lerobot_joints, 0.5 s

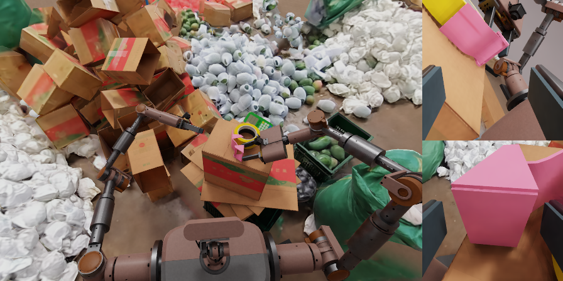R joints 67 73 -65 -94 40 -55 93, 391 -151 1099, 5 86 -50, 99 -10 -7, 58. L joints -161 -85 142 -45 40 -88 -155, 514 33 1100, -47 -88 -1, -50 26 82, 50. Camera -119 12 1940, 56 -3 -83, -6 -100 -1
{"right_j1.pos": 66.7, "right_j2.pos": 73.2, "right_j3.pos": -65.2, "right_j4.pos": -93.6, "right_j5.pos": 40.1, "right_j6.pos": -55.3, "right_j7.pos": 93.5, "right_grip.pos": 74, "left_j1.pos": -161.4, "left_j2.pos": -85.2, "left_j3.pos": 142.0, "left_j4.pos": -44.8, "left_j5.pos": 39.9, "left_j6.pos": -88.5, "left_j7.pos": -155.1, "left_grip.pos": 63}

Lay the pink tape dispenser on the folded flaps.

{"right_j1.pos": 73.3, "right_j2.pos": 69.8, "right_j3.pos": -70.3, "right_j4.pos": -85.3, "right_j5.pos": 35.7, "right_j6.pos": -69.1, "right_j7.pos": 100.8, "right_grip.pos": 74, "left_j1.pos": -161.4, "left_j2.pos": -85.2, "left_j3.pos": 142.0, "left_j4.pos": -44.8, "left_j5.pos": 39.9, "left_j6.pos": -88.5, "left_j7.pos": -155.1, "left_grip.pos": 64}
